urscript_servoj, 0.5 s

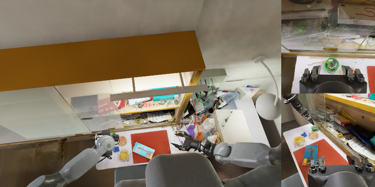R joints 48 18 -142 116 56 23 1, 335 -157 160, 41 71 -58, 87 -50 1, 60. L joints 41 -35 26 -112 -100 26 -62, 400 231 73, 42 4 -91, 9 -100 0, 58. Camera 33 42 1423, 44 -1 -90, -6 -100 -2
servoj([0.8385, 0.3202, -2.4861, 2.0267, 0.9801, 0.3986, 0.0124]) # right
rq_move(85) # right
servoj([0.7146, -0.6026, 0.4613, -1.9485, -1.7531, 0.4562, -1.0872]) # left
rq_move(91) # left

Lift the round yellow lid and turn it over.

rq_move(83) # right
servoj([0.6724, -0.6482, 0.5612, -1.9933, -1.7823, 0.4494, -1.1647]) # left
rq_move(42) # left
